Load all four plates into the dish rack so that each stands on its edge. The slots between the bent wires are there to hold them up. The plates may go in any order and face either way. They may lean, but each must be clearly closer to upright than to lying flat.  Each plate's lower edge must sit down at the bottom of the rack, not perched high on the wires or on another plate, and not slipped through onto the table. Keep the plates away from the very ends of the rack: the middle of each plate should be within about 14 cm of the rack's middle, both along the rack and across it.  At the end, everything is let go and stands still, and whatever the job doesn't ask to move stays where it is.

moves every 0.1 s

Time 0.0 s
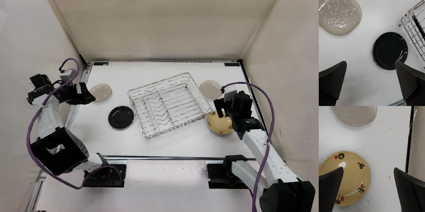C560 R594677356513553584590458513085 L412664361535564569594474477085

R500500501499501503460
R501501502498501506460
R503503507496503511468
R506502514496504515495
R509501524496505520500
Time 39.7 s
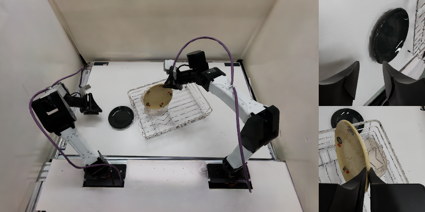C560 R507651368410541512503478597004 L415701361567570526573431497040

R497504503503499498497 L507489496496499492500
R497503503 L507489496496499493500
R497503504 L507489496496499493500
R497503504 L507489496497499493500
R499501504 L507490495497499493500
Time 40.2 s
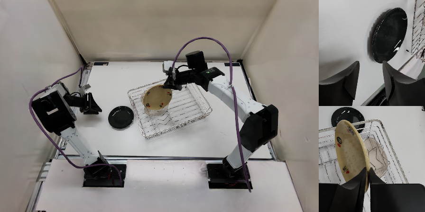C560 R506652368410542511501477597004 L415700361568569525572430498040

R500500503 L506492495497499494500
R501499503 L505495496498499495500
R501498503 L503497498499500497500
R501498503 L502499499
R500498502
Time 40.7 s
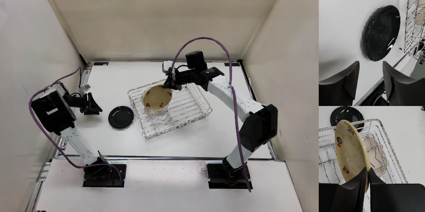C560 R506652368410542512501476597004 L417698360571566524568426501040

hold
hold
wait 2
R500500499 L501503499
R500501498501500501497 L503505497
R501504496502500501497 L508511493
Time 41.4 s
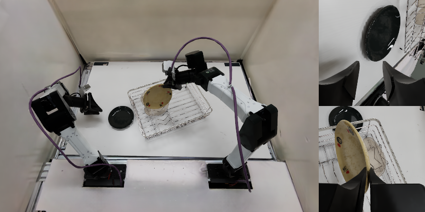C560 R506652369410542513502474597004 L417698360571566524568426500040

R502508494503500501497 L513516489
R503513492 L517518489
R504511490 L517514493
R504506491503500501497 L516510500503499503500
R504505492503500502497 L518508504504499503500
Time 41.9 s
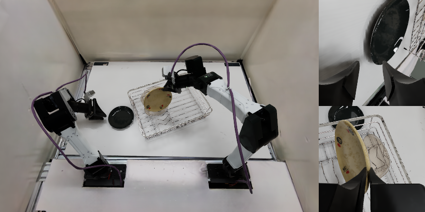C560 R506658368410542513502474597004 L422706355573565522567425501040

R504506492503500502497 L517506507503499502500
R504508492 L517507507503498502500
R504509491 L513507507502498502492
R505509490 L511507505502498501492
R505509490 L507508505502499502485
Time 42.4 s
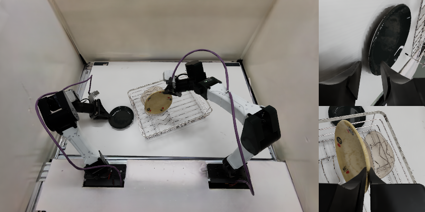C560 R507662366410542514502473596004 L426709357572565524567426500032

R505509490 L506509503501499502490
R504511490 L506509502500499502484
R504514490 L506508500499499501490
R504516490 L506507498499499501478
R505517490 L506506497498499501484
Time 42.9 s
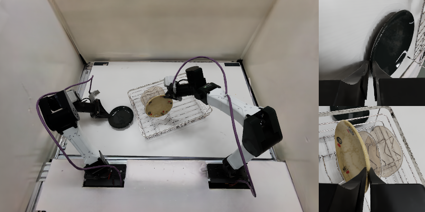C560 R508669364410542513502473596004 L426711359571565526568426499006

R505517491 L506505496498499501492
R504516491 L505505496
R504515491 L505503496
R504514491 L503501496
R504512491 L502493496498501503496
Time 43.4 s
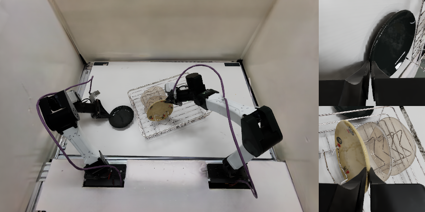C560 R509677361410542513502473596004 L427711359572564526566425500004

R504509493 L502486496498501503496
R503505494 L502484496498501503496
R502502495 L501479497499501503496
R503501494 L500476499
R503501494 L499475501501500503496
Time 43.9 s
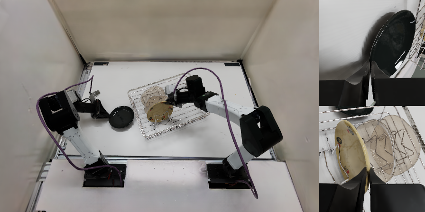C560 R509678361410541514502472596004 L428709358573564525566425501004

R504502494 L499476501501500503496
R504502495 L499477501501500503496
R504502494 L499478500
R504502495 L499478501
R504502494 L499480501
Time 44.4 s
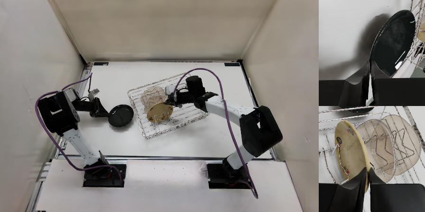C560 R509679361410541514502471596004 L428705358572564525566425501004

R504502495 L499483501501500503496
R503501495 L499485501
R502499497 L499487501
L499487501501500503496
L499487501501500503496
